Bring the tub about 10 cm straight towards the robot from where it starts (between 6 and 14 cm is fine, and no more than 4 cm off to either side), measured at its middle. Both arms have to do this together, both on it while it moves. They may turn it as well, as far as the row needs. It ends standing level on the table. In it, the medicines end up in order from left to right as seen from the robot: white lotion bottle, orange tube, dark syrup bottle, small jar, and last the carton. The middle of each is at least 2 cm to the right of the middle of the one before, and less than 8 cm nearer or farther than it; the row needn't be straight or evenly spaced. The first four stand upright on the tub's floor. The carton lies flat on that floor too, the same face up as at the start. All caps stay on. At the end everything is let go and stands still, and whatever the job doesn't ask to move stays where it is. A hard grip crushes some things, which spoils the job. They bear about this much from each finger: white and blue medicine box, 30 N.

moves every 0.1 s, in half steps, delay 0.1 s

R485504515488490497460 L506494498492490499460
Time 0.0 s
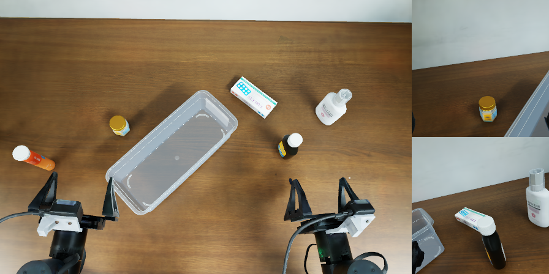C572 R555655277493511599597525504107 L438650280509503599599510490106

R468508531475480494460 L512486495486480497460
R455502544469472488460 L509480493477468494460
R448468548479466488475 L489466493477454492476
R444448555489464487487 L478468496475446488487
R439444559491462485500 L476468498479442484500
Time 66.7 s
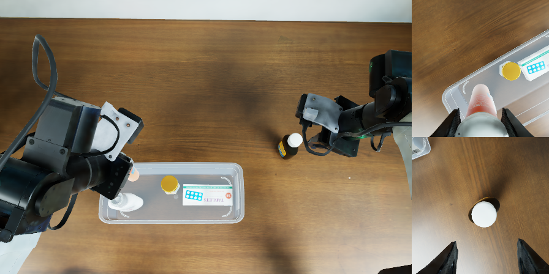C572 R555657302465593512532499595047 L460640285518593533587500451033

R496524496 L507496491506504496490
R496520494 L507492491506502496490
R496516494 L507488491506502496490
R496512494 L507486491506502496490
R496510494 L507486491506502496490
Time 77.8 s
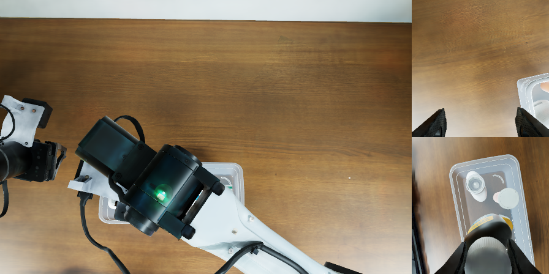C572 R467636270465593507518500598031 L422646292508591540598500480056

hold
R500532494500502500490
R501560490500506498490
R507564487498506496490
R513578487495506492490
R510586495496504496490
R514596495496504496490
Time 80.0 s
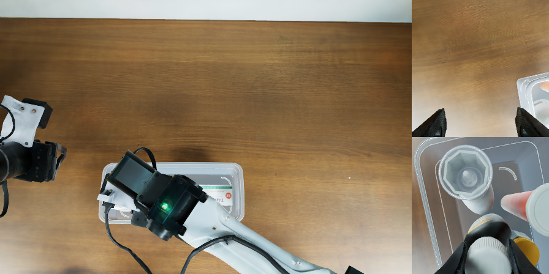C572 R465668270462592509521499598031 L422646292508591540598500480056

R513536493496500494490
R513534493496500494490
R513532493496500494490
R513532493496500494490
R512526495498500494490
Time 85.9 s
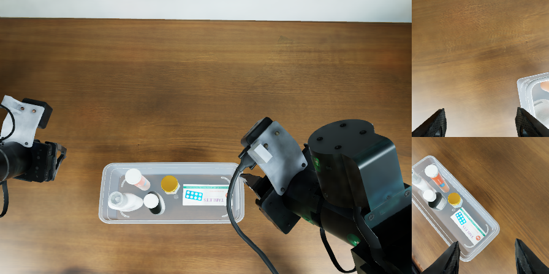C572 R515614276454577544569499573043 L422646292508591540598500480056

done
